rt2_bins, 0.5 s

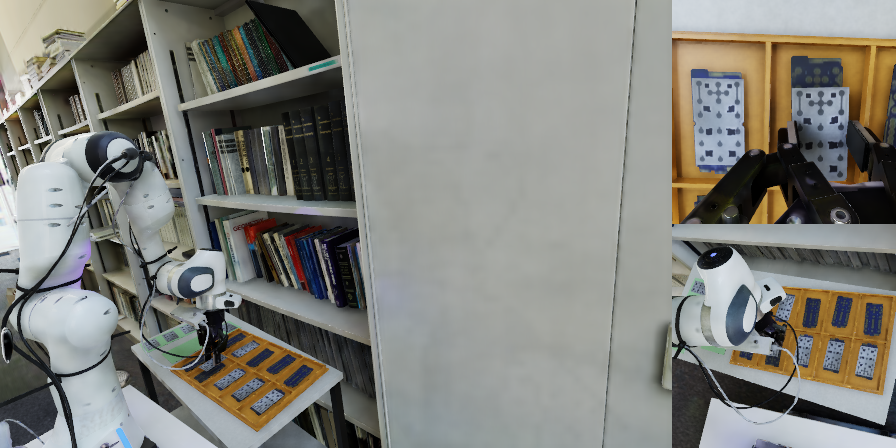R 338 64 15, -21 2 -98, 9 100 0, 42. Camera -245 -837 643, 81 53 -25, 52 -84 -12

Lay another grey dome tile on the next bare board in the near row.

0 118 129 121 128 128 127 167
